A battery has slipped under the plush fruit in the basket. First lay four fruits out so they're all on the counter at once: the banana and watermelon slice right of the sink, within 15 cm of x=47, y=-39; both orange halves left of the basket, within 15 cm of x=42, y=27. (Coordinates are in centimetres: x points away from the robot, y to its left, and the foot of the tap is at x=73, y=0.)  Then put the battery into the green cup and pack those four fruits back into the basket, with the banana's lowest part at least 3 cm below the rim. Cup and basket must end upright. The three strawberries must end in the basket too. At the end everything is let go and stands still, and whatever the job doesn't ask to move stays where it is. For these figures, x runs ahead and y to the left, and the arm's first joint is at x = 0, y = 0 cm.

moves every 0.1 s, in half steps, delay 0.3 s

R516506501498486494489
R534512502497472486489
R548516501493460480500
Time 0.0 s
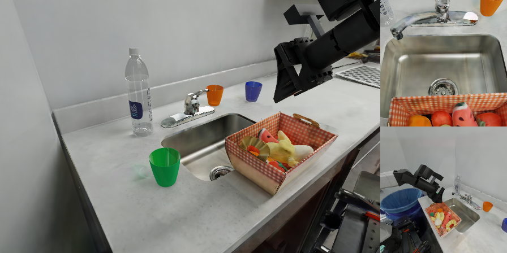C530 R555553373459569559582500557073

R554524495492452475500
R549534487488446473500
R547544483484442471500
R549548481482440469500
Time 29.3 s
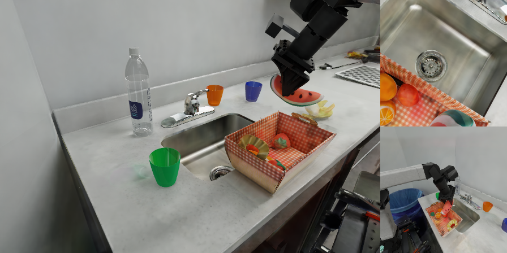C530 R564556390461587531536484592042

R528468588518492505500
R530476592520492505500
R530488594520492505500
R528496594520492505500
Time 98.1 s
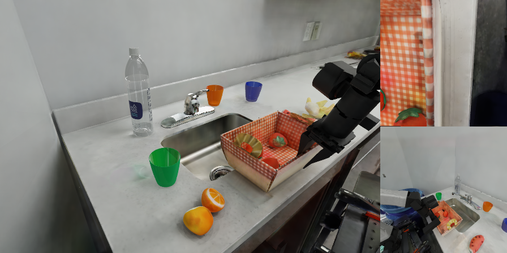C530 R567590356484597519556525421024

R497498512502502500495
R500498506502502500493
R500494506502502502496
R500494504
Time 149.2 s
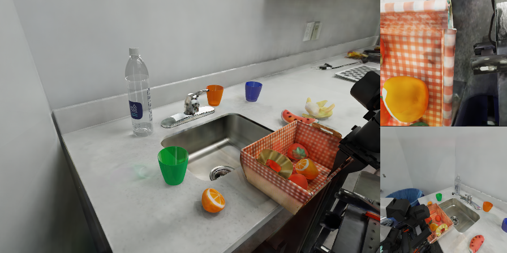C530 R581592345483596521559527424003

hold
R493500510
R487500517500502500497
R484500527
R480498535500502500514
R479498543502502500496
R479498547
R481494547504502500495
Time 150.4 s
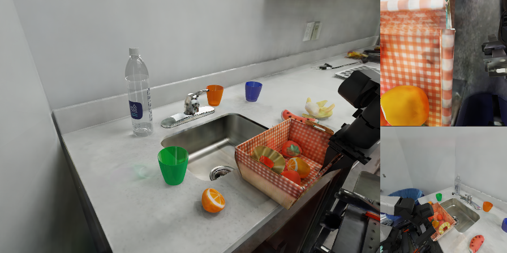C530 R577593350482597519559526424003

R485492539
R485492539
R486492537
R486492537
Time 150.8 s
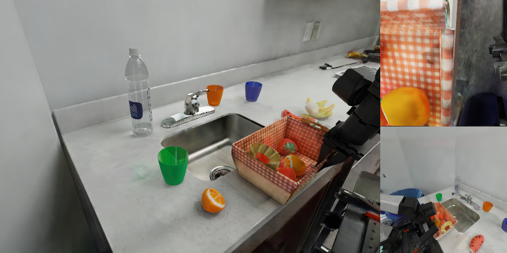C530 R576593353482597519560526424003

R486492535506502500497
R488492531506502500514
R492492526506502500496
R492492524
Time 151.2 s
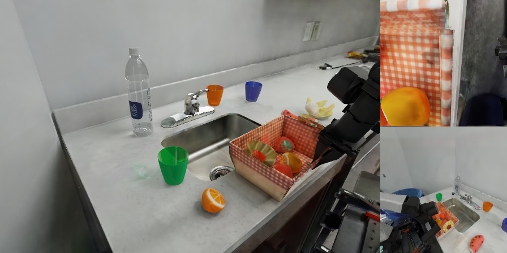C530 R575593355482597519560526424003

R495494520504502498495
R495494516
R495492512
R497494510
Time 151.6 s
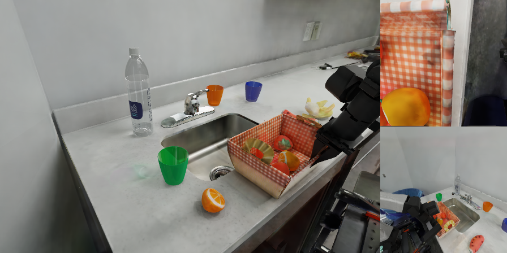C530 R574592357482596520559526424003

R498494506
R498496504
hold
hold
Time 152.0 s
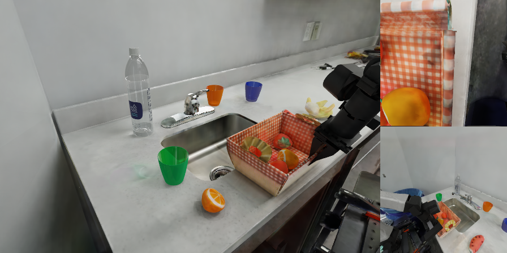C530 R574592358483596521559527424003

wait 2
R498500500500500502537
R498498500500498502537
R498500498498500502530
R503504492496500500508
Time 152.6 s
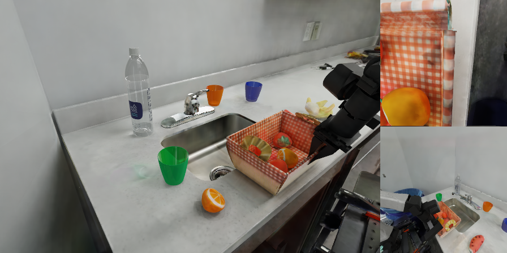C530 R574592359483596522559527424006

R505508486494500498500
R505510486494500498500
R505510486494500498500
R505508488494500498500
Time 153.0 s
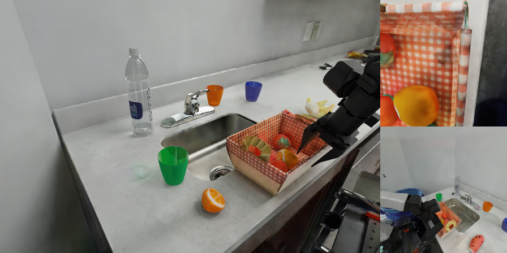C530 R573590361482595524559530425040

R505508488494500498500
R509488483
R511466479
R513442479
R513420485
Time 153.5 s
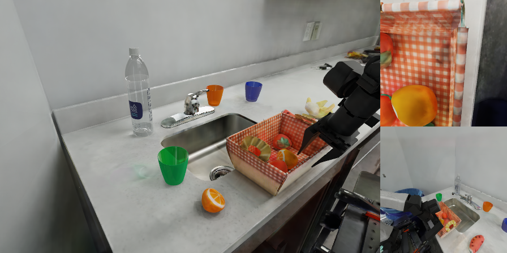C530 R573591360482596523559529424039

R507410488508494499500
R505414484506488496500
R495418482507474490500
R485418483509462485500
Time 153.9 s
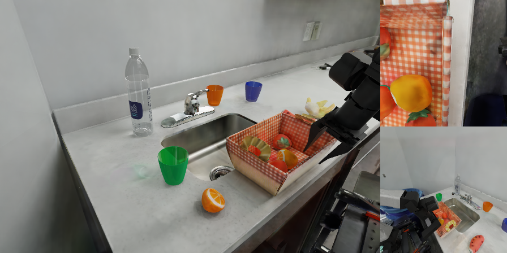C530 R574584357483596521559527424039

R471426482511454483500
R467438484511452479500
R461460481511452479493
R455474481512452477493
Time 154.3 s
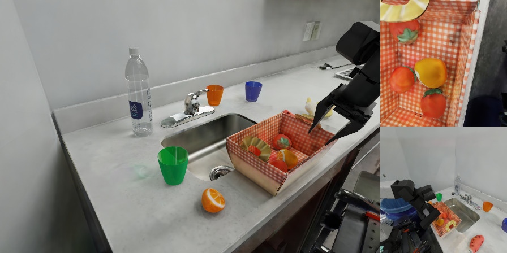C530 R573571356482595524566530431039

R445486482514454477500
R435492486515454479500
R431494490517456481500
R428494493519456481500
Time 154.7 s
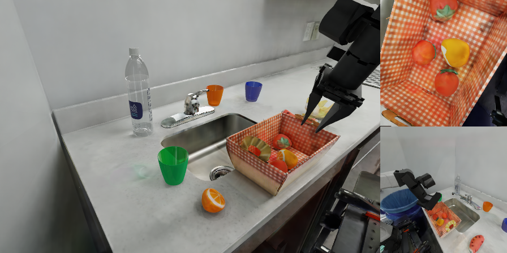C530 R564562353482595525583528453029

R426494495521456483500
R424492497523456483500
R422492497523456483500
R420492499523456485500
